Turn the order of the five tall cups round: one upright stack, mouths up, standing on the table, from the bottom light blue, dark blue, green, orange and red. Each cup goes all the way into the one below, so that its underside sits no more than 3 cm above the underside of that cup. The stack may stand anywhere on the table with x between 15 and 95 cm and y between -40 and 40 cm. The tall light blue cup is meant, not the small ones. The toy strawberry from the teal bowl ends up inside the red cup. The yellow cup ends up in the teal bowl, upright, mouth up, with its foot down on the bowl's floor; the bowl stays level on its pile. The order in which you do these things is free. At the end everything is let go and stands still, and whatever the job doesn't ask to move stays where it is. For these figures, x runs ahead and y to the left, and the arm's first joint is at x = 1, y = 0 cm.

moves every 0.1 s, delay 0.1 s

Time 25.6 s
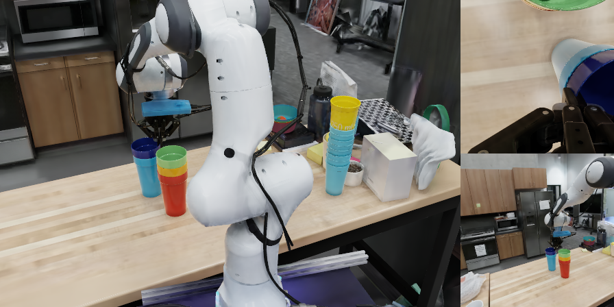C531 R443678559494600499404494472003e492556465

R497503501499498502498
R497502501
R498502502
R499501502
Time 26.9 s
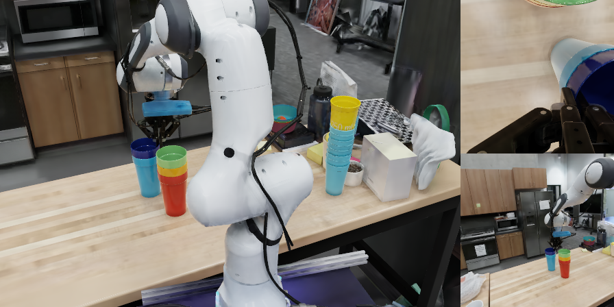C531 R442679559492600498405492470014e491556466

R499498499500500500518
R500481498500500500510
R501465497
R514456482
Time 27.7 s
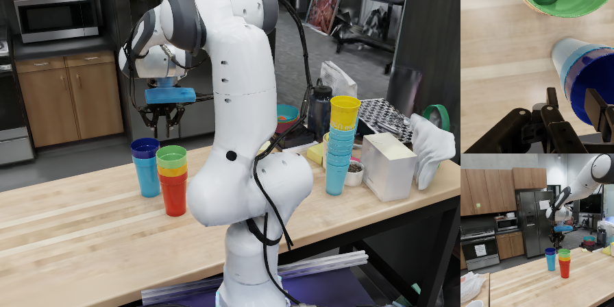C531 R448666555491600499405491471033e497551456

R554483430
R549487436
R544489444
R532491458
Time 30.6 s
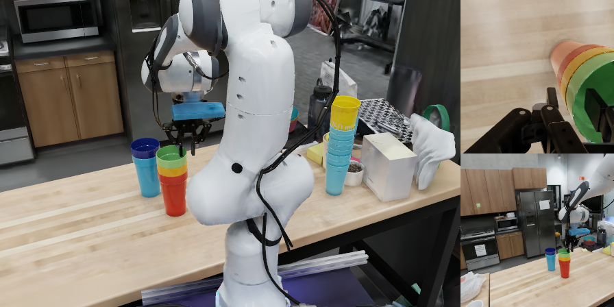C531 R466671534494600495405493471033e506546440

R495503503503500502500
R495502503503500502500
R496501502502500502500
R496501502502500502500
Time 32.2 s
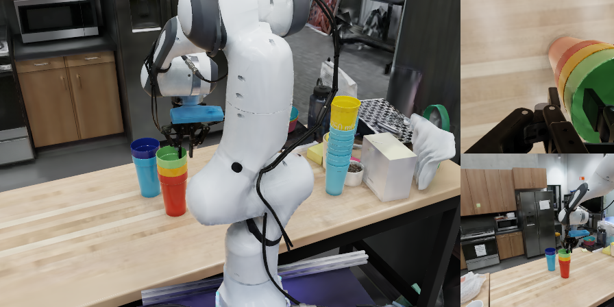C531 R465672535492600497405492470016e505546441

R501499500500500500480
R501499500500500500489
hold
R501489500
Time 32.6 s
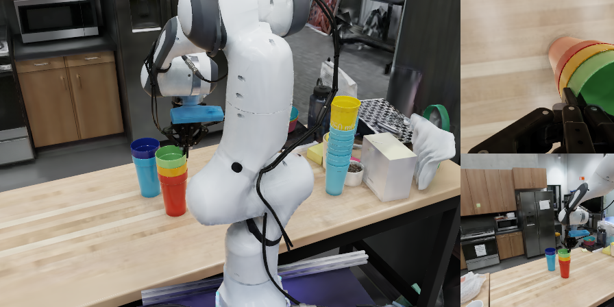C531 R465672535492600497405492470003e506546440

R500479500
R500459500
R500443499
R501427498
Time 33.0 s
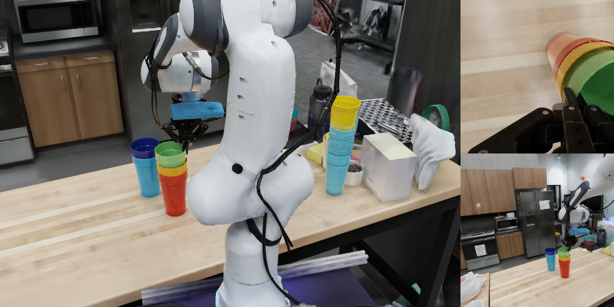C531 R464665535491600498405491470003e507545436

R503418498
R498418505
R493421512499501497498
R479441529499502497498
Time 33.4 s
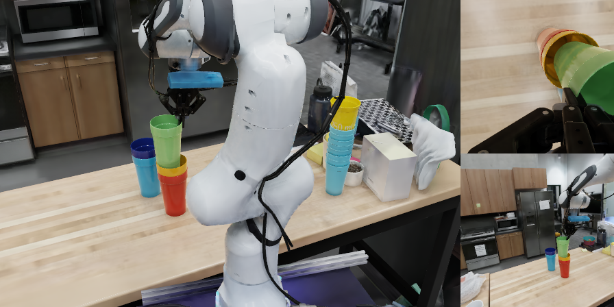C531 R463642536488599499406489468003e510545430

R466461543498503496498
R456483553497503495498
R449499560496503495498
R453511557495502495498
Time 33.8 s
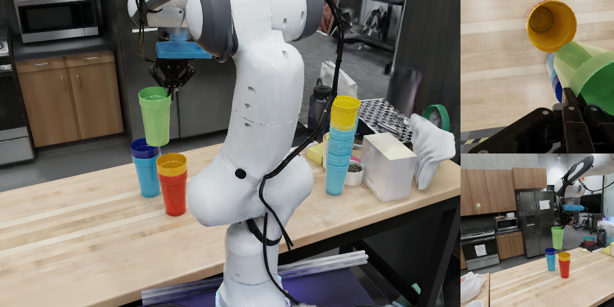C531 R452630546488599501406489468003e507546436

R459516551495503495498
R474513536496503496498
R485507522496503496498
R494501511497503497498
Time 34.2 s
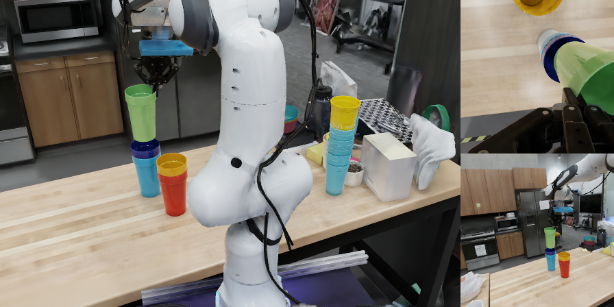C531 R442634558489599500406490468003e500548449

R498498505497503497498
R499497502497503497498
R499499501497503497498
R499501503498502497498
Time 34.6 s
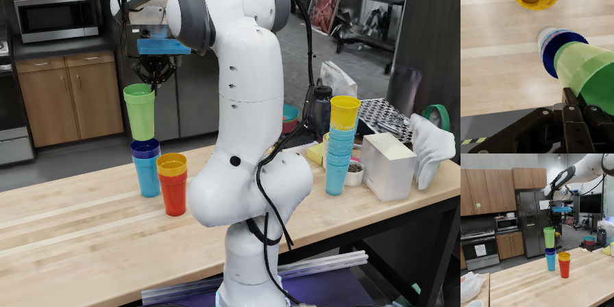C531 R442633558490599498405490469003e499549451

R500503504499502497498
R502503504
R503502503
R503500501
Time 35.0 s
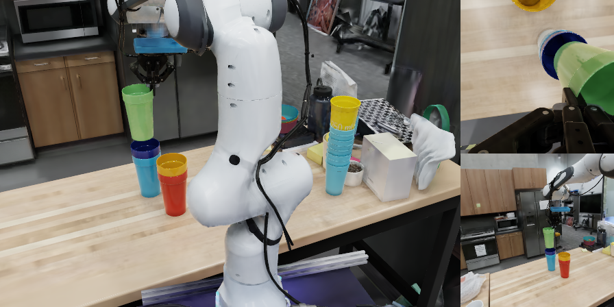C531 R441634559492600497405492471003e498549453

R503499500
R502499499
R501499498
R500499498
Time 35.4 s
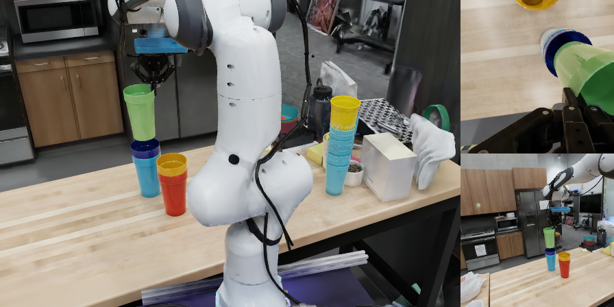C531 R442634559493600497405492471003e498550453

R500499498
R501499498
R501499498
R501499498
R501509498
R501518498
R502531498
R501541500
R500553503
R499561504
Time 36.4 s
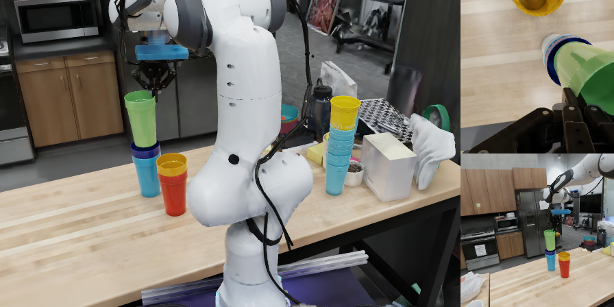C531 R442642558493600496404493471003e497550455

R499565504
R499565504
R499556503502498502498
R498548503502498502498
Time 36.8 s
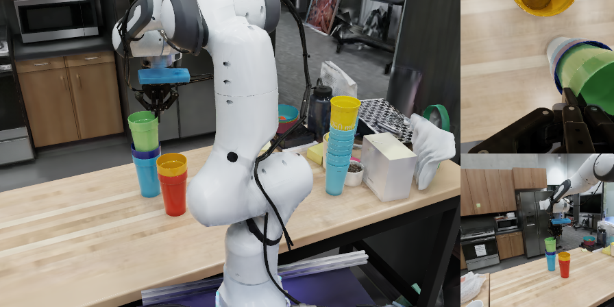C531 R443659558494600496404493472003e495552458

R498537503502498503498
R497529503502498503498
R497523503502498503498
R497520502502499503498
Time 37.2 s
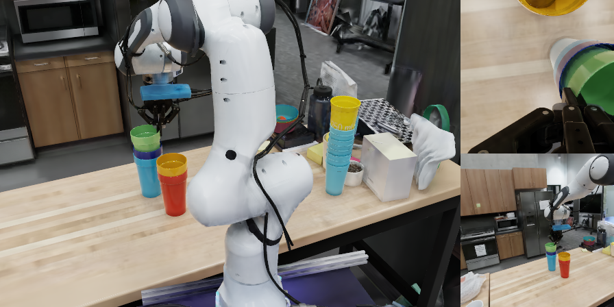C531 R443668559495600496404494471003e493553462

R497516502502499503498
R497512502501499503498
R497509502501499503498
R497507502501499503498
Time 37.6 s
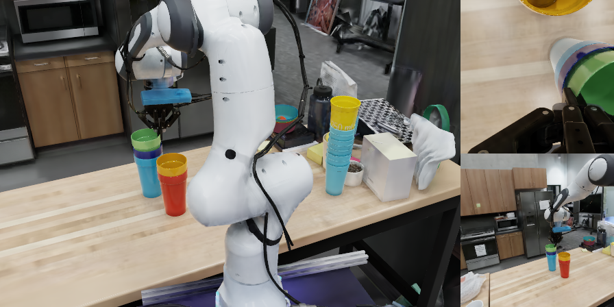C531 R443670559495600496404494471003e493554463

R497506502501499503498
R497506502501499503498
R497506502501499503498
R498505501
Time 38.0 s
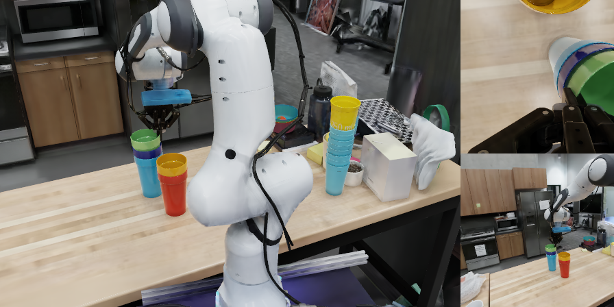C531 R443671559493600497405493471003e493554463

R500503501
hold
hold
R501499500500500500530
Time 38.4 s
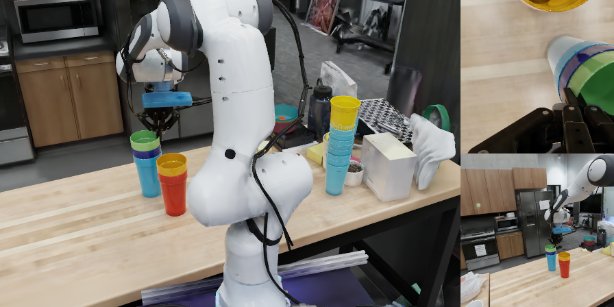C531 R442672559492600497405491470003e493554463

R500499500500500500530
R500499500500500500527
R500499500500500500518
R501484498500500500510
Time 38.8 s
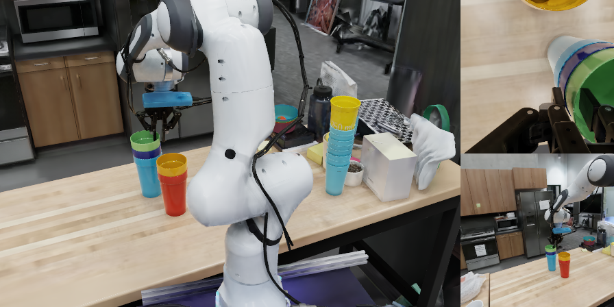C531 R442672559492600497405491470031e493554463

R502469497
R514465483
R526466467
R538479452
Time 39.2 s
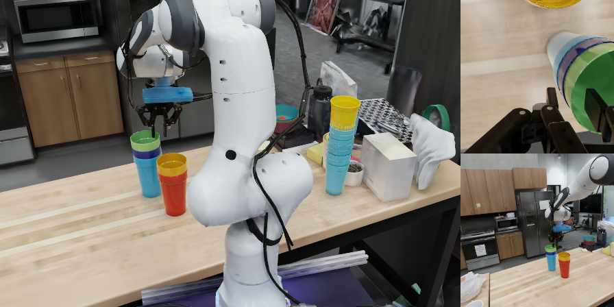C531 R444666559491600499405491470033e495552459

R546493441
R548503438
R546507441
R539507450
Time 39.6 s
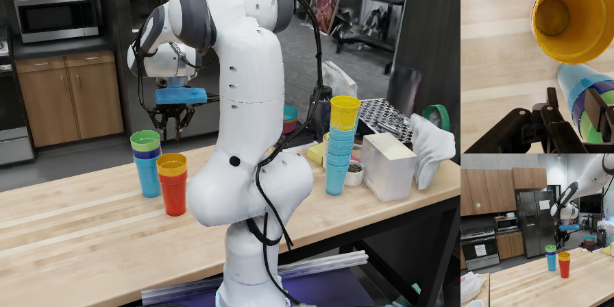C531 R456666545492600496405491471033e501548448

R533506457
R522502471
R513498482
R507496492
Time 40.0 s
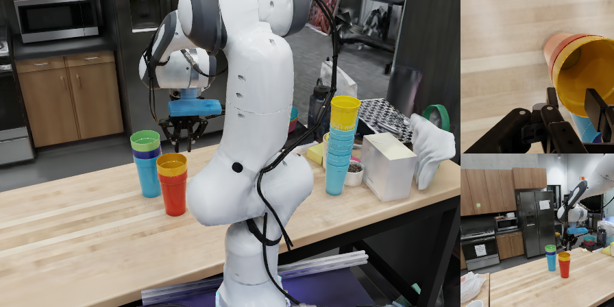C531 R464668535491600496405490471033e506546440

R504495497
R504496499
R504496499
R504497499
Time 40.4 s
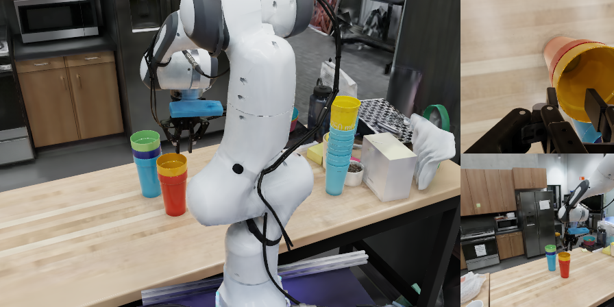C531 R464668535491600497405490471033e507545438

R503497499
R503498499
R502500499
hold
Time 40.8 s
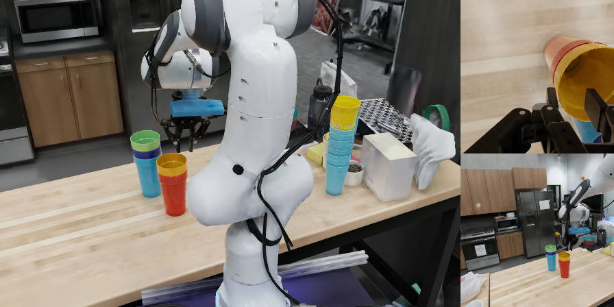C531 R465667534491600497405491470033e507545438

hold
hold
hold
hold
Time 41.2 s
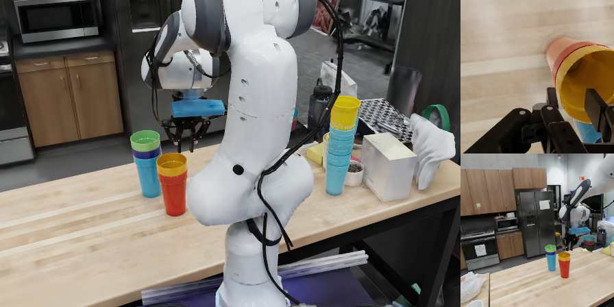C531 R465667534491600497405491470033e507545438

R499511501
R500523502
R500529502
R500532503
R499529504
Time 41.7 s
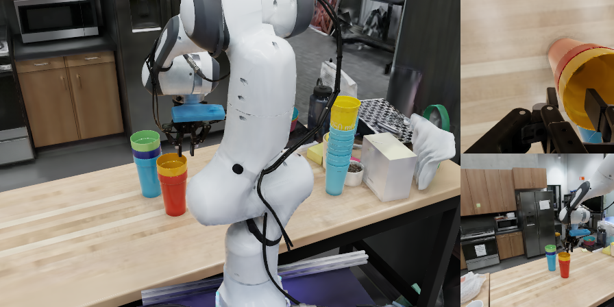C531 R466673534492600498405492470033e506546440

R498524504
R497516504
R497510504
R496506503
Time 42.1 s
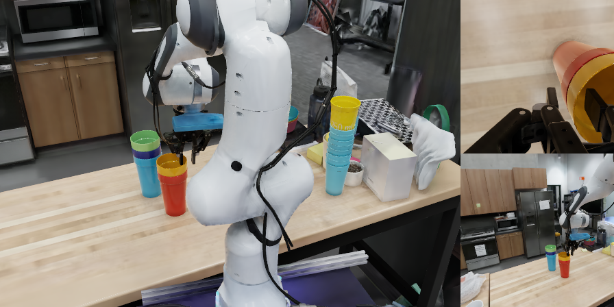C531 R466678534493600498405493470033e504546443

R496504503
R496503503
R496503503
R496503502
R496502502
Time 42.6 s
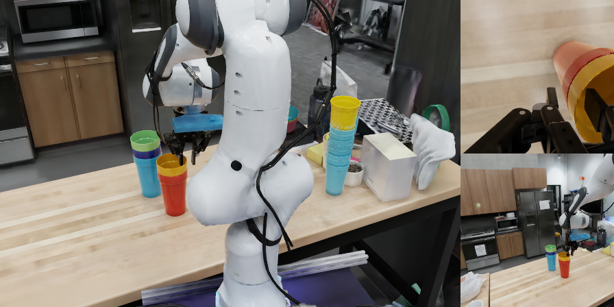C531 R466678534492600498405492470033e504546444

R497501503
R497500503
R498499503
R499499501
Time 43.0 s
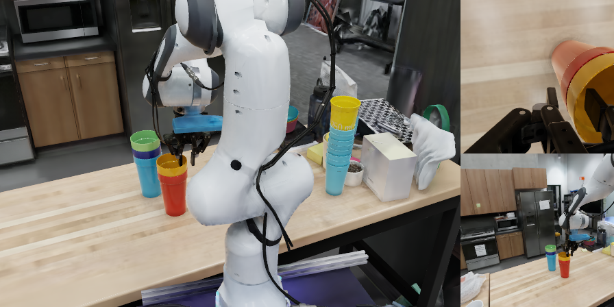C531 R465679535492600498405491470033e504547445

hold
hold
hold
R500499499500500500468
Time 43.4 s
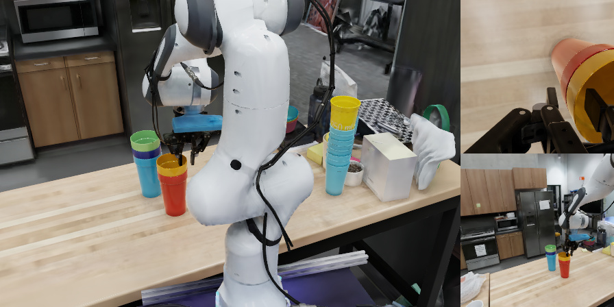C531 R465679535492600498405491470031e504547445

R500499499500500500468
R500499499500500500471
R500499499500500500480
R500499499500500500489
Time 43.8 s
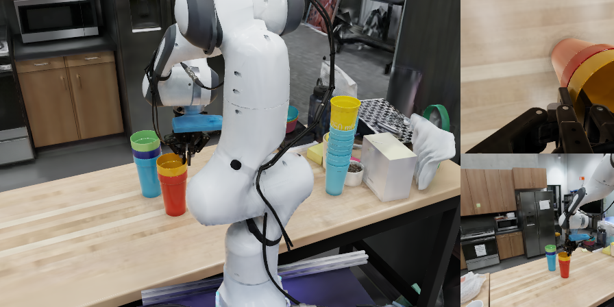C531 R465679535492600498405491470003e504547445

hold
R500490498
R500480498
R500461498
R501444497
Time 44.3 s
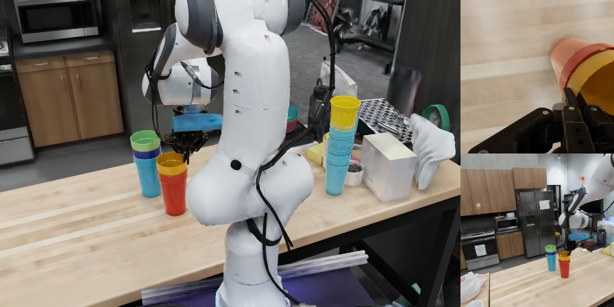C531 R465676536491600498405491470003e505546442

R502428497
R504419496
R505416497
R507417498500502496498
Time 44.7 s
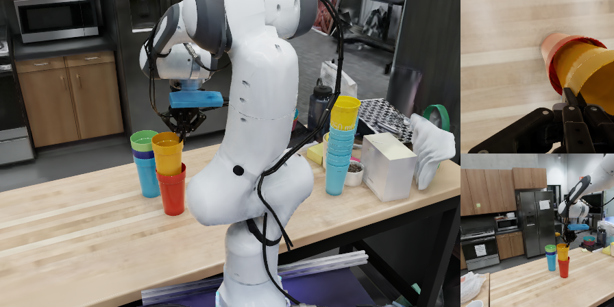C531 R463655536488599497406488468003e508545434

R501422506500502496498
R495426514500503496498
R481443529500503495498
R470458541499503495498
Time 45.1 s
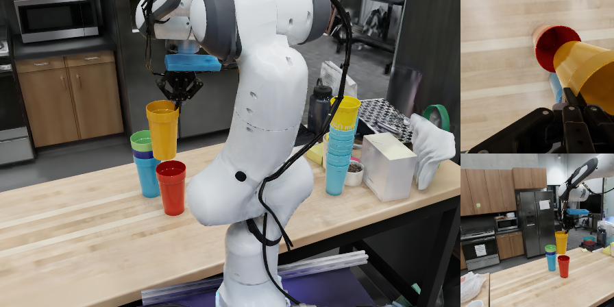C531 R460632538487599499406488468003e510545430

R461479551498503495498
R456495558498503495498
R460504555497503495498
R465507550497503495498
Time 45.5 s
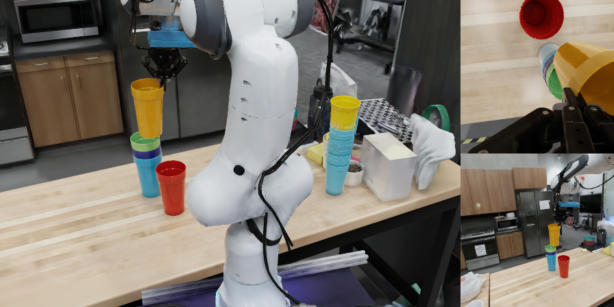C531 R447625550488599500406488468003e505546440

R479504535497503495498
R490501522498503496498
R499498512499503496498
R503497506499503496498
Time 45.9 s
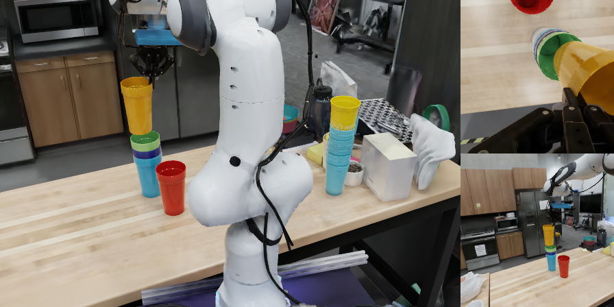C531 R441627558489599498406489468003e499548450

R504497503499503496498
R505498503499503496498
R504500503500503497498
R503501503500502497498
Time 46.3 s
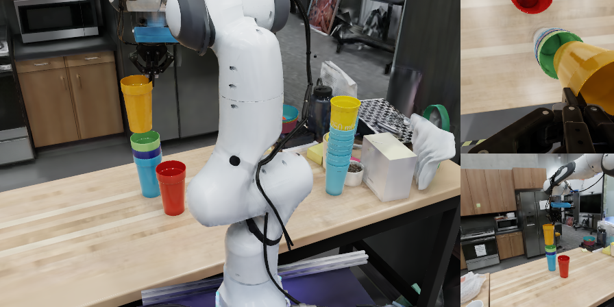C531 R441626558491600497405490470003e499549451

R502502502
hold
hold
hold
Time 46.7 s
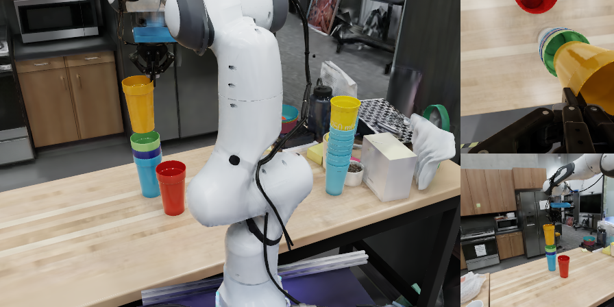C531 R442627559493600497405492471003e498549452

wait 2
R500509499
R501518499
R501531499
R501541499
R501552500
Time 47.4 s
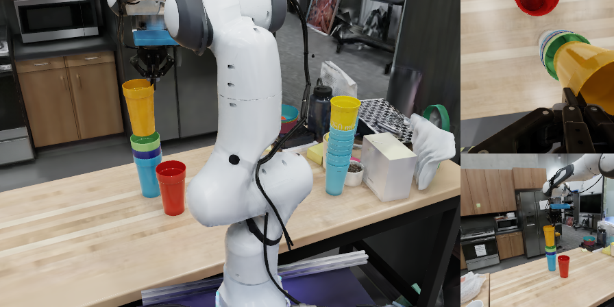C531 R442632559494600496405493471003e497550454

R501559500
R501562500503499502498
R502562499503499502498
R502553498503499502498
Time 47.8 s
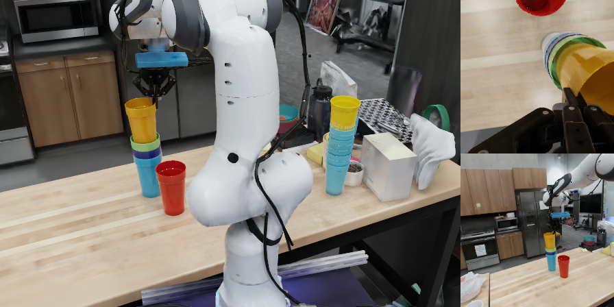C531 R442649559494600496404493472003e496551457

R502545498502498502498
R501534499502498503498
R501526499503498503498
R501520499503498503498
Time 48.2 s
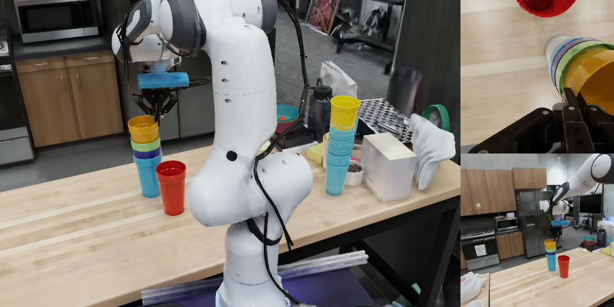C531 R442660559495600496404494472003e494553460

R501517499503498503498
R501512499502498503498
R501508499502498503498
R501506499502499503498
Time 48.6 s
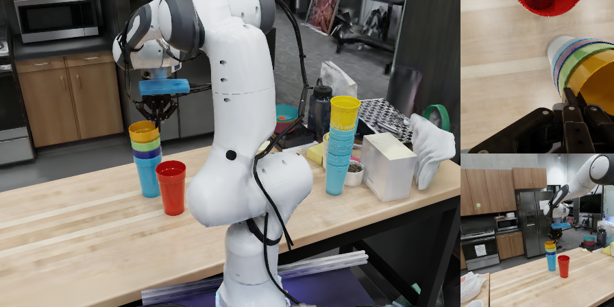C531 R442664559495600496404494472003e494553461

R500504499502499503498
R500504499502499503498
R500504499502499503498
R501504498502499503498
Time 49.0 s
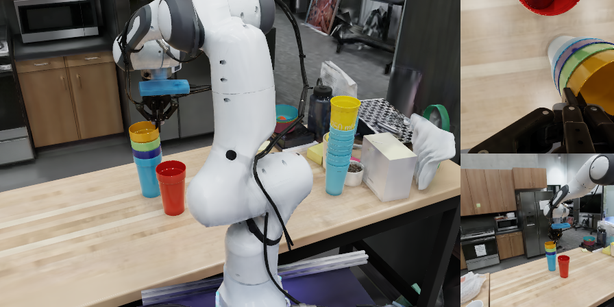C531 R442665560494600497405494471003e494553461

R501502498501499503498
R502501497
R502500497
R501500497
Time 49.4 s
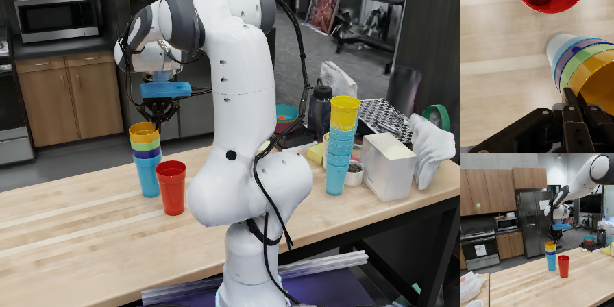C531 R442665559492600498405492470003e494553461

R500500498
hold
hold
hold
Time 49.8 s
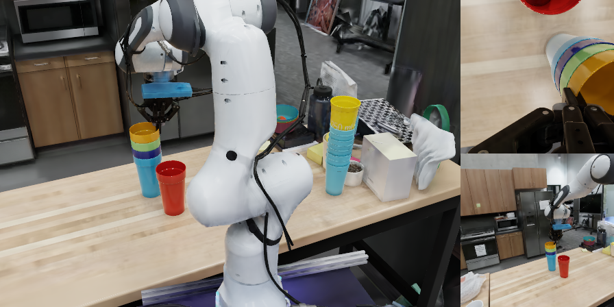C531 R442665559492600498405491470003e494553460

R500499499500500500530
R500499499500500500530
R500499499500500500527
R499497500500500500518
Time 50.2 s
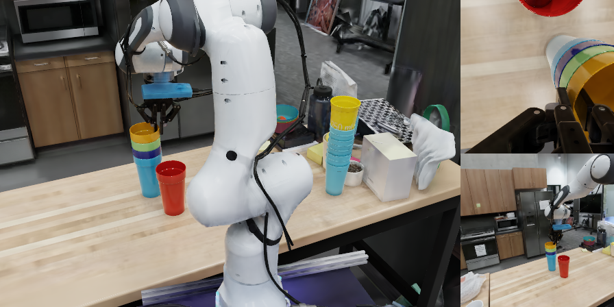C531 R443666559492600497405491470023e494553460

R501479503500500500510
R504463505
R524461520502501499500
R543466534503502498500
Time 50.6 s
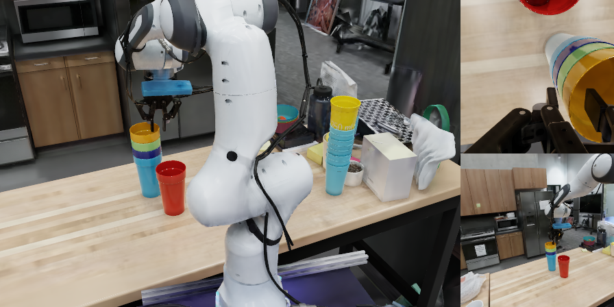C531 R443660560491600499405491470033e496552459

R562483546504503497500
R571499552504503495500
R572510555504502494500
R569515559505502494500
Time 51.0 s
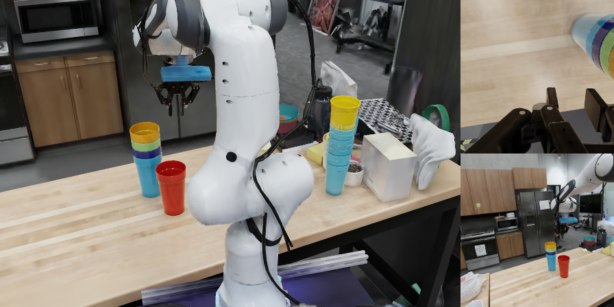C531 R461655571491599504404492474033e499552460

R566518563507502494500
R566519565507502494500
R566519566507502494500
R566518566507502494500
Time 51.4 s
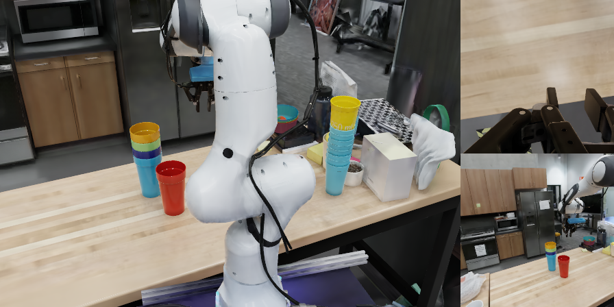C531 R481659586494599511403497476033e500555467

R566517567507502495500
R565517567506502495500
R565518567506502496500
R564518568506502496500
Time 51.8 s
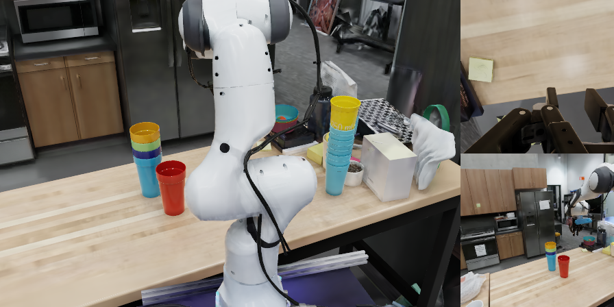C531 R503662603499598519402503479033e503562478

R565519568507502496500
R565520569507502496500
R565520569507502497500
R565520569507502497500
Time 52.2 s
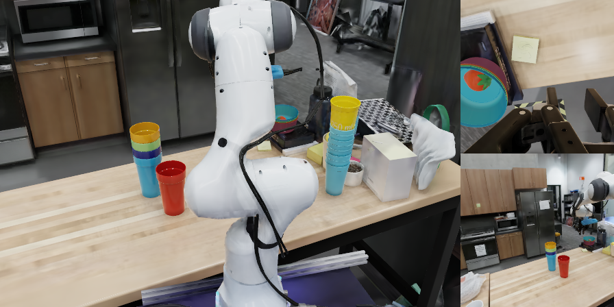C531 R520665617502597525402506482033e506570487

R562520567507502497500
R559520565506502497500
R549518558505501497500
R540517550503500498500
